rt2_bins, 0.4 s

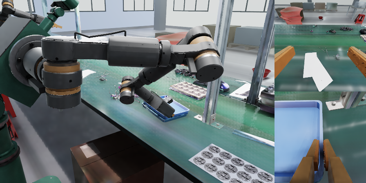R 471 -356 38, 73 -17 -66, -22 -98 0, 5. L 321 495 366, 93 -1 -36, 0 -100 1, 72. Camera -172 -891 479, 59 71 -38, 77 -64 0

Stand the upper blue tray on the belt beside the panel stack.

0 141 152 169 128 129 132 255 128 128 128 128 128 128 0
